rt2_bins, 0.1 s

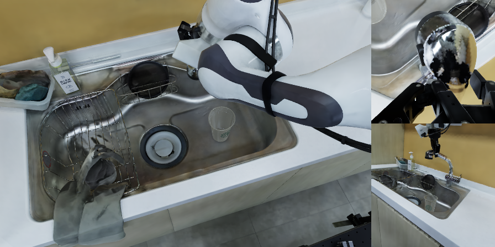R 717 158 233, 46 6 -89, 56 76 34, 41. Camera 220 354 816, 44 -15 -89, -31 -95 0

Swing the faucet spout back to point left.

0 138 137 129 141 127 109 136
